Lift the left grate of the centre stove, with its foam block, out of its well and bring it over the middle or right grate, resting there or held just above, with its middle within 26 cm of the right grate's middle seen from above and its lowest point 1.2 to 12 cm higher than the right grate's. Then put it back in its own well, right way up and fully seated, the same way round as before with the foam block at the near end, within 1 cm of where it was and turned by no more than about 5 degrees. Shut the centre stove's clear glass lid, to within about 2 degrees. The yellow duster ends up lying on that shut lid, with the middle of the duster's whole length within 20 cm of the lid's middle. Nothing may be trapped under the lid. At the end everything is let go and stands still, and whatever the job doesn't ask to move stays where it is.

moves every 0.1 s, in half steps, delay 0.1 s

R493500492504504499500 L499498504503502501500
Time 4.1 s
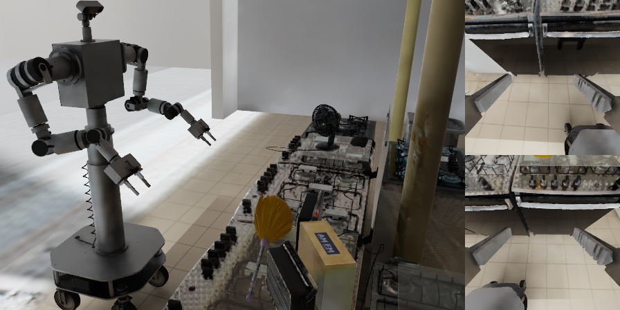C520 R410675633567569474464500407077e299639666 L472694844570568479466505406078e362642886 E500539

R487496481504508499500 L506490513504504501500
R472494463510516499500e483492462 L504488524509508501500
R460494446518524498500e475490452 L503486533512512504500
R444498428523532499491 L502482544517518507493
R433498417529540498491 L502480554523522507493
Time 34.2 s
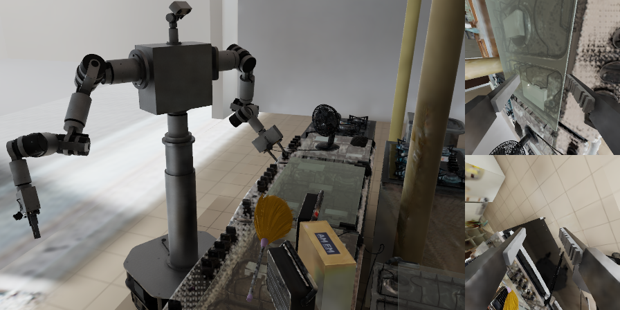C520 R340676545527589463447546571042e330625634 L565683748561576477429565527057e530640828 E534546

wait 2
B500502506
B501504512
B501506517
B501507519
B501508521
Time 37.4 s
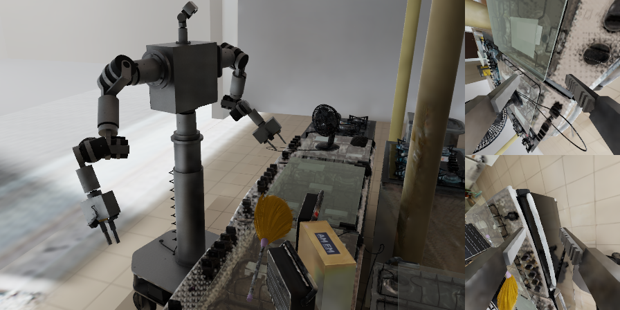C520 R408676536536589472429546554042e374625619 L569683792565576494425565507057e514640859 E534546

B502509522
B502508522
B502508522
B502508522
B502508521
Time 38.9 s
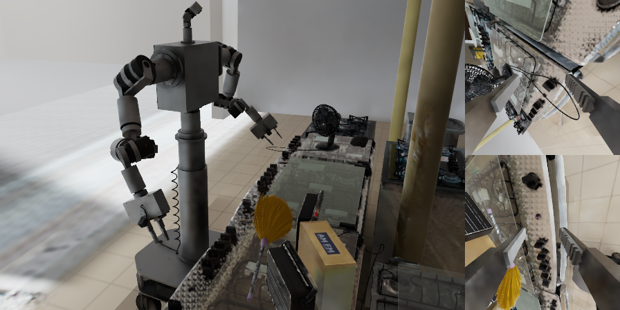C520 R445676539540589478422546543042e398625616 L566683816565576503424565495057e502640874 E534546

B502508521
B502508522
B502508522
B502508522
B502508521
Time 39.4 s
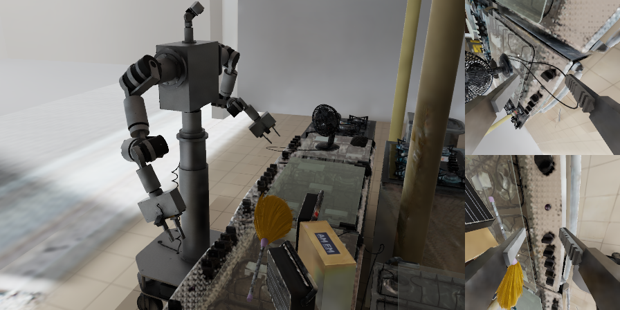C520 R457676541541589480420546539042e407625616 L565683824565576507425565492057e498640879 E534546

B503508521
B503508521
B503508522
B502508522
B502508522
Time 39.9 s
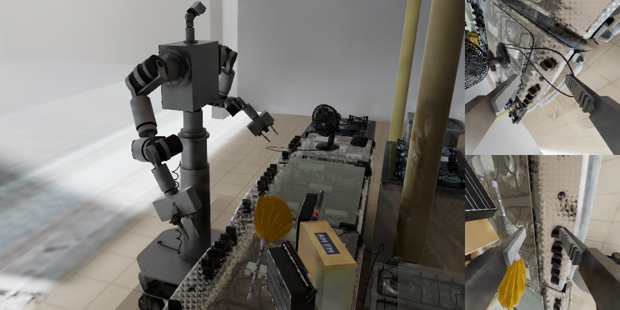C520 R469676544542589482418546535042e416625616 L563683832565576510425565488057e493640883 E534546

B502508522
B502508521
B502508521
B502508521
B503508521
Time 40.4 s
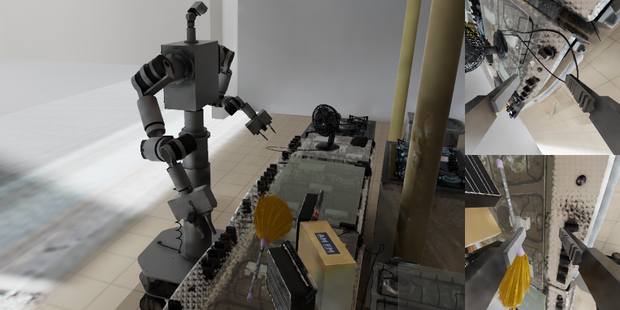C520 R482676548543589484417546531042e424625617 L560683840564576513426565484057e488640888 E534546

B503508522
B503508522
B502508522
B502508522
B502508521
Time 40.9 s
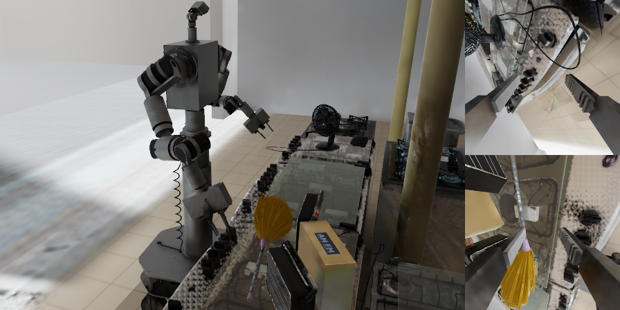C520 R495676552543589486415546526042e434625618 L557683849563576517427565480057e482640892 E534546

B502508521
B502508521
B503508522
B503507522
B503507522
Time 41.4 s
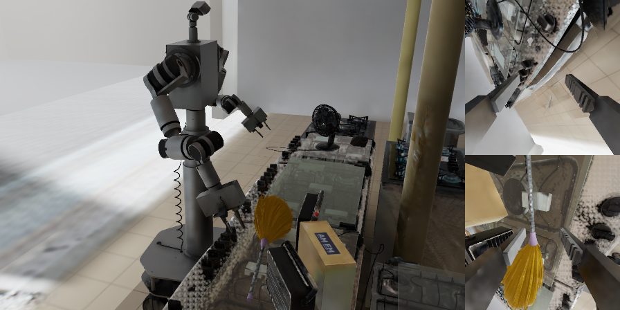C520 R507676557544589489414546522042e442625620 L554683856562576520428565476057e477640896 E534546

B502506516
B502504510
B502503505
hold
hold
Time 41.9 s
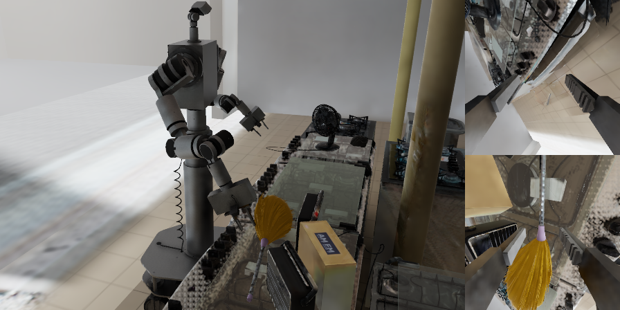C520 R514676560544589490413546519042e447625621 L551683860562576522429565474057e473640898 E532546

hold
hold
E133495
E133495
E179498
E250499
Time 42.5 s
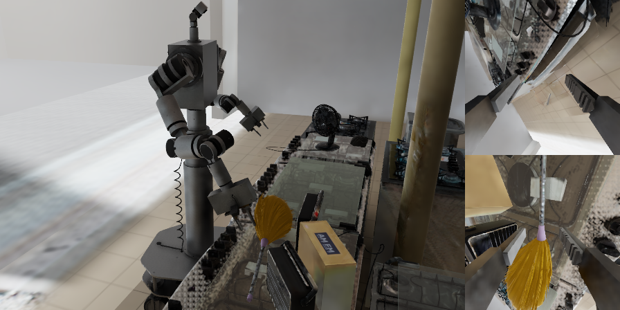C520 R514676560544589490413546519042e448625621 L551683861562576522429565474057e473640898 E506545

E321499
E392499
E464500
hold
hold
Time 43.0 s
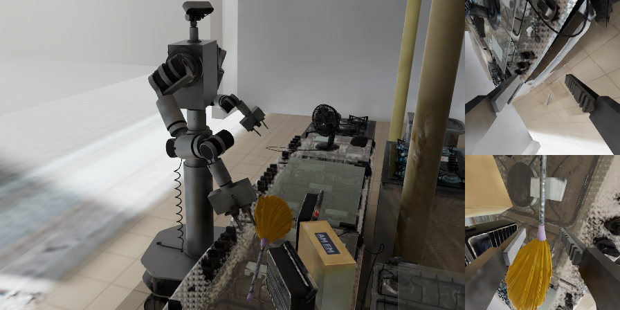C520 R514676560544589490413546519042e448625621 L551683861562576522429565474057e473640898 E461545

hold
R504510501
R510518501
R521534500500502500500
R533550499500504500500
R535558499
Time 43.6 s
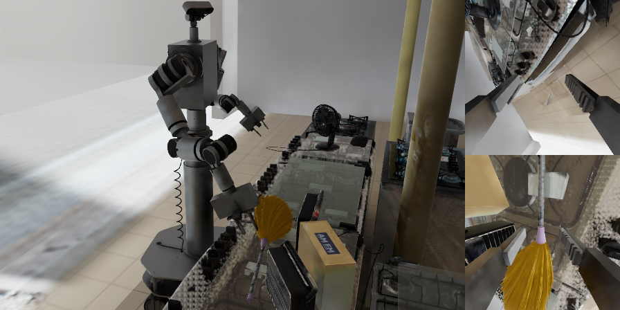C520 R517684560544589490413545521042e450624622 L551683860562576522429565474057e473640898 E461545

R535560496501502498500
R528548495501502498494
R521536497500500500494
R514526496500500500495
R511518496
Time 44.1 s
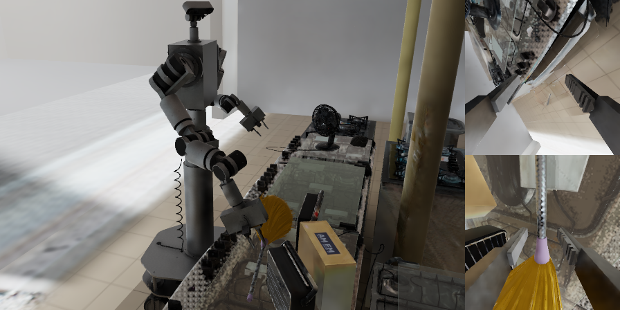C520 R524696560544589490414545522036e457623622 L551683860562576522429565474057e473640898 E461545

R507508498
hold
hold
hold
R501504498499500502485
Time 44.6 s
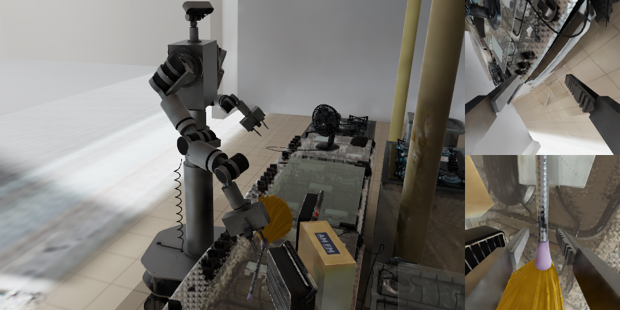C520 R525697560544589490414545523034e459622621 L551683860562576522429565474057e473640898 E461545

R501510498499500502485
R500506500500500500477
R500502500500500500480
R500500500500500500488
R502500501500500500488
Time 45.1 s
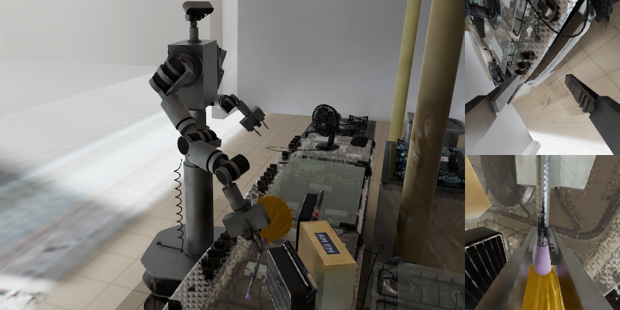C520 R525699559544589490413545522012e458622622 L551683860562576522429565474057e473640898 E461545

R502500501500500500488
R500488503
R499476504
R500466534
R500462564
R515482595500496500490
R535494615
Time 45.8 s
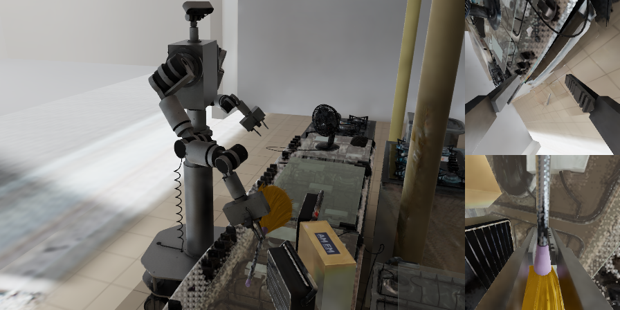C520 R527690571545589489414546522012e455629630 L552683860562576522429565474057e473640898 E461545

R543500622502496501490
R550502625502494501490
R552502624500494500490
R549502624
R550504625500496500490
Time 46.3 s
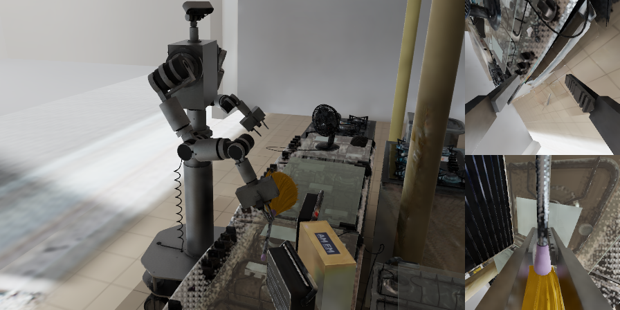C520 R539690601545589491413546519012e456636647 L552683860562576522429565474057e474640898 E461545

R553502625500494500490
R552500624500494500490
R552500627
R550500625500496500490
R552498624500494500490
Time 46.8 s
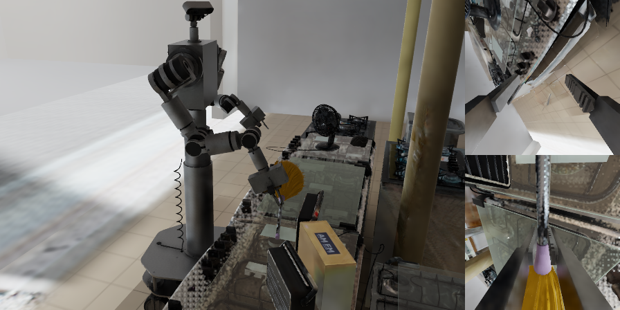C520 R552691634544589492412545516012e462638666 L552683860562576522429565474057e474640898 E461545

R553498622e524488539
R552498624501496498490e524486531
R550500620500492500490
R553498620500492500490
R561498613500486500490
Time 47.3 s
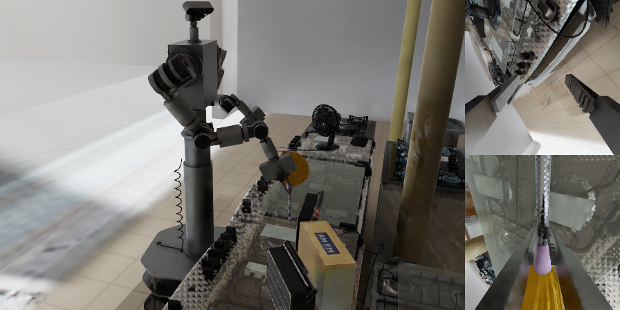C520 R566691667544590495411545512012e470634678 L552683860562576522429565474057e474640898 E461545

R564500606500480500490e556464506
R557502587500482500490e553466493
R549506566498484499490
R530520542501490498490
R516534522
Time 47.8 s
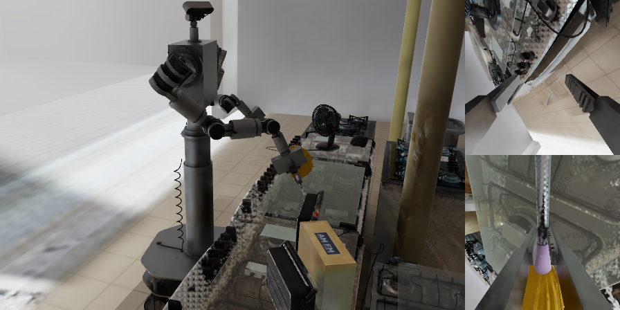C520 R581693692545589502411545497012e483625681 L552683861562576522429565474057e474640898 E461545

R506530508
R502518504e506496484
R502510501e504498483
hold
hold
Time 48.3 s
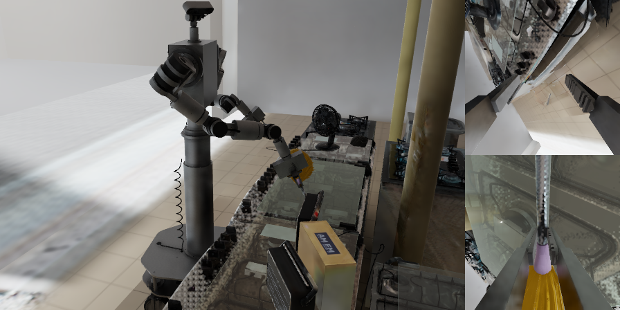C520 R582698693545589503411545498012e485623680 L551683861562576522429565474057e473640898 E461545

hold
hold
R499498502500500500514
R500500500500500500509
R500500500
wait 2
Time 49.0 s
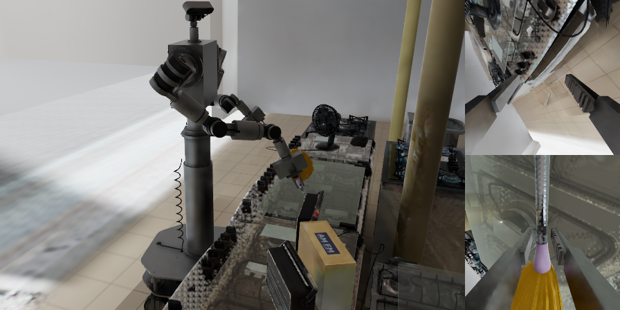C520 R581699693545589503411545498021e484624680 L551683861562576522429565474057e473640898 E461545

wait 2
R494490500
R492480501
R483470501500498500508
R477460499500500500508
R469444497499500502508e479516469
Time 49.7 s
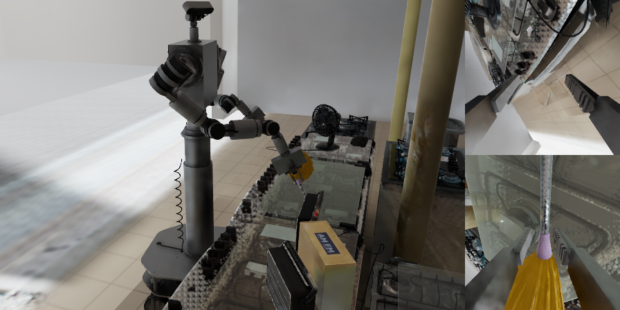C520 R579691694545589503411546498029e482626679 L551683861562576522429565474057e473640898 E461545

R462430498499500502506e482514460
R454420498500500500509
R450412494500500500508
R459422496500500500507
R466434497500500500505e505496476
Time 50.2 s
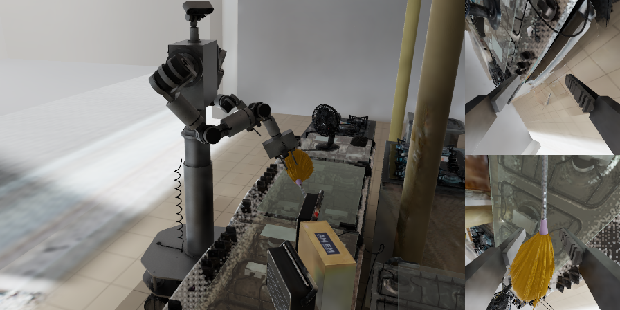C520 R568669693546589503411546497046e478629674 L551683861562576522429565474057e473640898 E461545

R477458499e509494468
R486476498
R492488501
hold
hold
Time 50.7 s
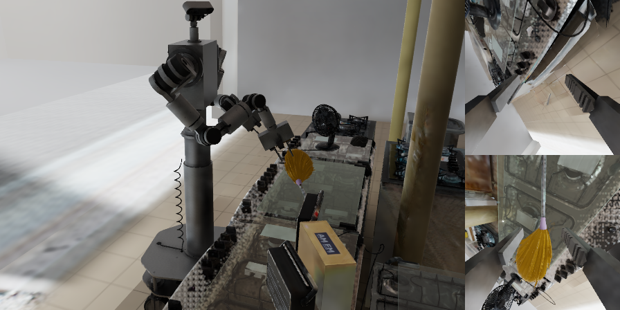C520 R564663692546589503411546497047e478629670 L551683861562576522429565474057e473640898 E461545

hold
hold
hold
hold
hold
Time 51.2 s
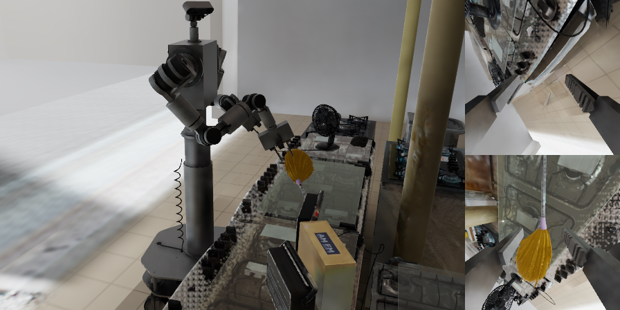C520 R564663692546589503411546497047e478629670 L551683861562576522429565474057e473640898 E461545

hold
hold
hold
hold
hold
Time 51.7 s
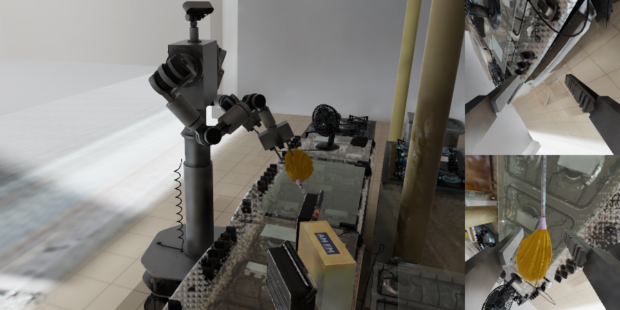C520 R564663692546589503411546497047e478629670 L551683861562576522429565474057e473640898 E461545

hold
hold
hold
hold
hold
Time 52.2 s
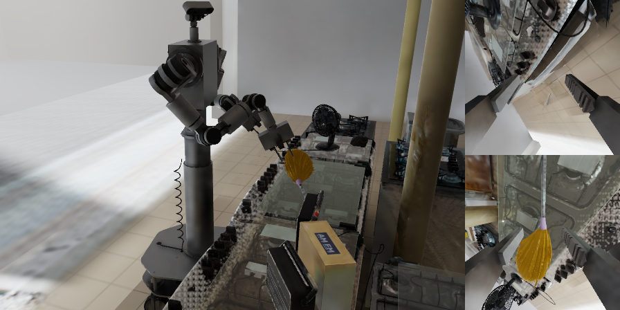C520 R564663692546589503411546497047e478629670 L551683861562576522429565474057e473640898 E461545

done
